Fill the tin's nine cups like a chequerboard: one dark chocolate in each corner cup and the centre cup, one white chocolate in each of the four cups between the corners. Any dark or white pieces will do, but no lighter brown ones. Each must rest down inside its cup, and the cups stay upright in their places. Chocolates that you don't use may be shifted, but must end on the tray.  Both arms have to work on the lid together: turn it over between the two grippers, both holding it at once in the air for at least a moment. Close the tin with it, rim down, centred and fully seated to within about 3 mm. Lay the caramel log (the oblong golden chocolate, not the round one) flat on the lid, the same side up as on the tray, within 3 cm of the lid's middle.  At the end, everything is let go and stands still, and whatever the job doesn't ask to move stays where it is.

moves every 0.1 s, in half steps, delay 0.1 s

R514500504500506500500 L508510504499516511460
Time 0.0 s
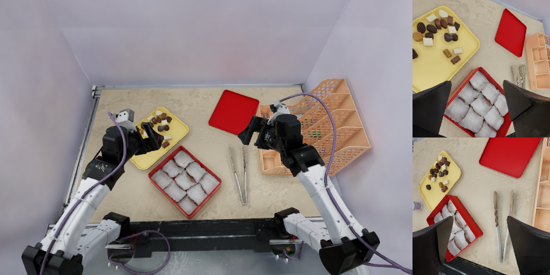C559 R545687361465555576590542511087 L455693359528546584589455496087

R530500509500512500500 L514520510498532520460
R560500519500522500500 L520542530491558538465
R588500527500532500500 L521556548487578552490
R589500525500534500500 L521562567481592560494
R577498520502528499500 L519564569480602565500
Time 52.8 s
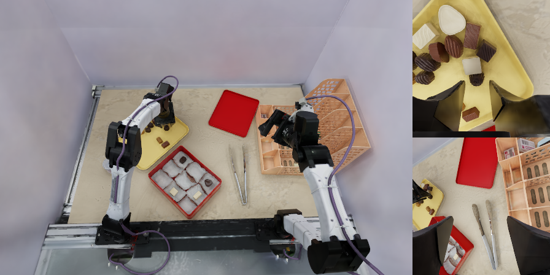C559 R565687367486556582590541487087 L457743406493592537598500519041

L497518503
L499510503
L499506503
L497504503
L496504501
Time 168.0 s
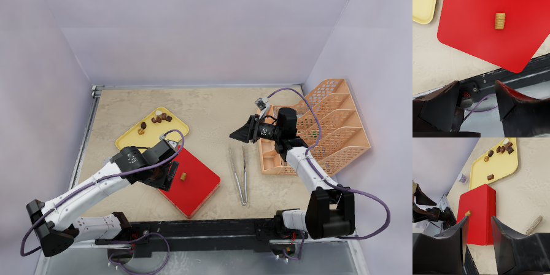C559 R529693366412525541546567559035 L464704320510594532595501469060

L503496503
L503496503
hold
hold
hold
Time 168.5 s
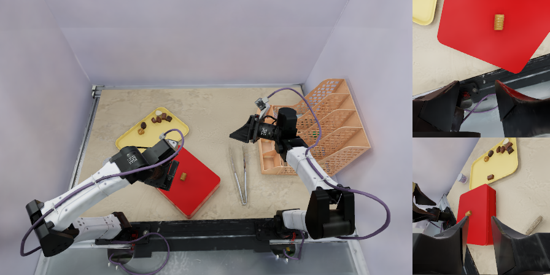C559 R529693366412525541546567559035 L464703320510594533595501469060

hold
hold
hold
hold
hold
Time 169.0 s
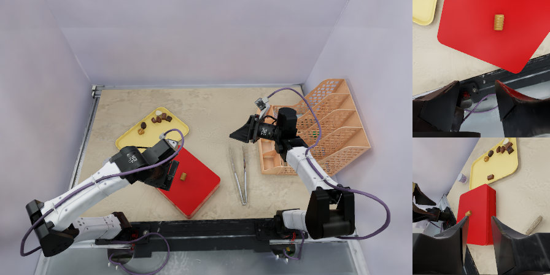C559 R529693366412525541546567559035 L464703320510594533595501469060

hold
hold
hold
hold
hold
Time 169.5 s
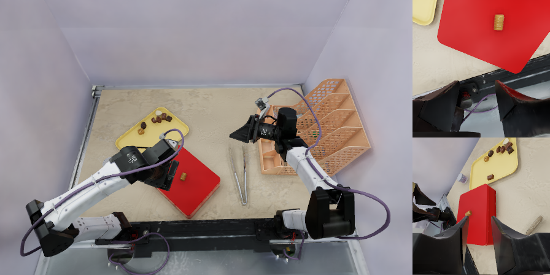C559 R529693366412525541546567559035 L464703320510594533595501469060

hold
hold
hold
hold
hold
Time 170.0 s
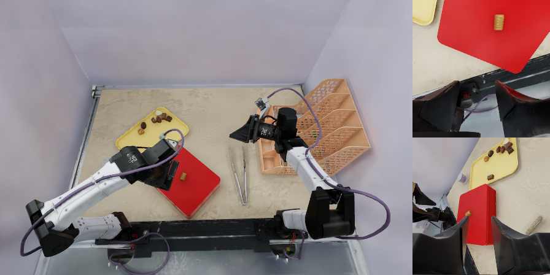C559 R529693366412525541546567559035 L464703320510594533595501469060

done
